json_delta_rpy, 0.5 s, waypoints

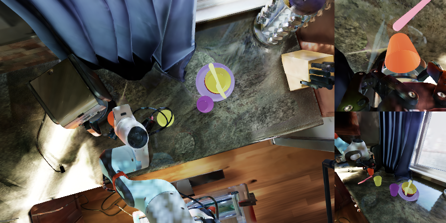R 562 227 100, 30 31 -90, -72 69 0, 88. Camera 461 27 1300, 7 -2 -100, -24 -97 0

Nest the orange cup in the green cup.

{"arm": {"position": {"x": 16.3, "y": 9.8, "z": -29.6}, "rotation": {"roll": 0.1, "pitch": 0.3, "yaw": -0.8}, "grip": 0.95}}
